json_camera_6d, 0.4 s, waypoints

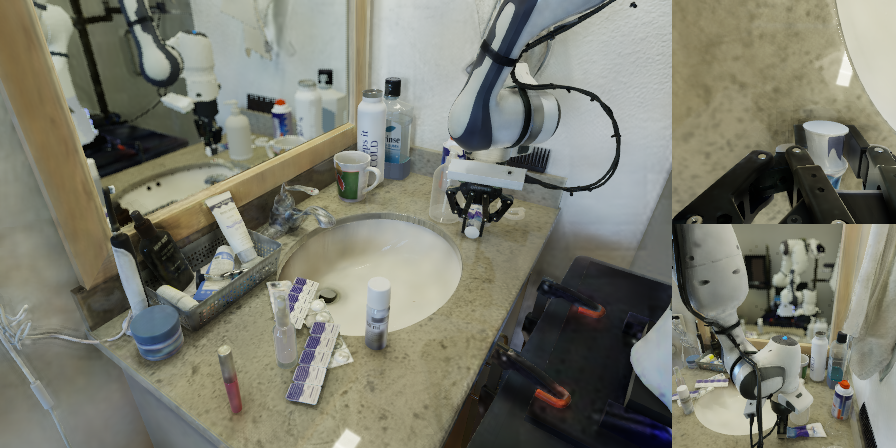R 299 11 922, -1 87 49, -92 -20 35, 33. Camera 511, -1 -85 -52
{"arm": {"position": [0.299, 0.011, 0.922], "rotation": [-0.402, 0.443, -0.801, -0.916, -0.200, 0.349], "gripper": 0.033}}

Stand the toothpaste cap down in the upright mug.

{"arm": {"position": [0.290, 0.035, 0.854], "rotation": [-0.477, 0.425, -0.769, -0.879, -0.239, 0.413], "gripper": 0.000}}
